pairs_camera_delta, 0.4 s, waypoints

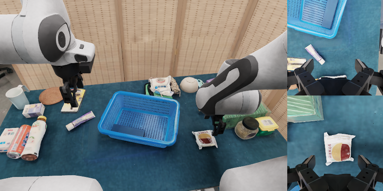R 296 134 776, 1 73 69, 9 69 -72, 85. L -226 0 602, -1 70 72, 5 72 -69, 85. Camera 737, 0 -72 -69

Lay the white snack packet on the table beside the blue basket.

R: position x=+0 y=-16 z=-25 rotation rx=-0.1 ry=-0.9 rz=-0.4 grip=-1
